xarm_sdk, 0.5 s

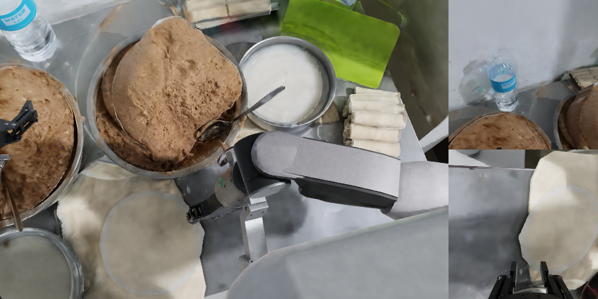R 253 73 82, 0 35 -94, 1 94 35, 32. L 460 328 266, 78 -20 -59, -25 -97 1, 70. Camera 112 76 951, 28 -8 -96, -27 -96 0
right.set_servo_cartesian([253.3, 73.0, 81.7, 159.5, -0.1, 179.7])
right.set_gripper_position(388)
left.set_servo_cartesian([460.4, 328.5, 265.9, 179.1, -53.9, -13.5])
left.set_gripper_position(850)

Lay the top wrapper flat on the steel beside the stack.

right.set_servo_cartesian([251.3, 77.0, 57.7, 159.8, 0.1, 179.7])
right.set_gripper_position(376)
